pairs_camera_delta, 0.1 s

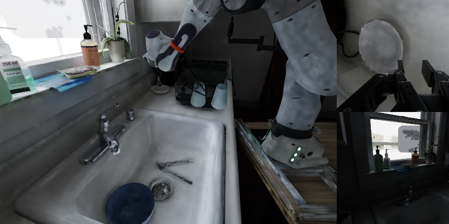R -56 -196 1048, 5 52 86, 4 85 -52, 33. Camera 433, 0 -88 -47

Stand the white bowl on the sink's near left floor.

position x=-5 y=+1 z=+14 rotation rx=+0.0 ry=+0.8 rz=+0.8 grip=-1
